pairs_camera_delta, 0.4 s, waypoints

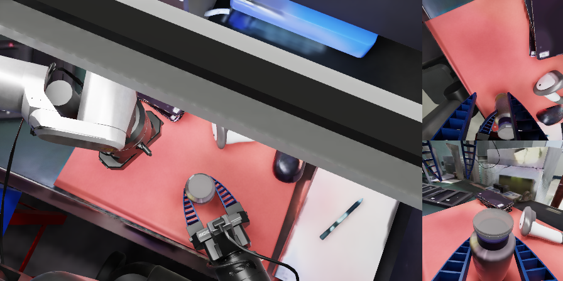R -22 101 903, -42 -81 40, 90 -42 10, 55. L -139 18 840, 0 23 97, 69 -70 16, 49. Camera 1045, 0 -22 -97

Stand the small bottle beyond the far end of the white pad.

R: position x=+139 y=+5 z=-39 rotation rx=+0.1 ry=+4.7 rz=+19.8 grip=-41 | L: grip=+1
